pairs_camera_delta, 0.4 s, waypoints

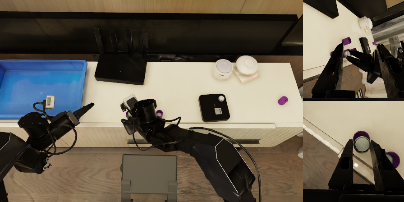R -73 51 857, -43 -25 87, 83 -50 26, 20. L -210 18 777, 69 -57 44, 44 -15 -89, 41. Camera 854, 2 -44 -90

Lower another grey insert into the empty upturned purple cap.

R: position x=-3 y=-2 z=+8 rotation rx=+0.0 ry=+0.1 rz=+0.1 grip=-7 | L: position x=+1 y=+0 z=+1 rotation rx=+0.0 ry=-0.5 rz=-0.1 grip=+1
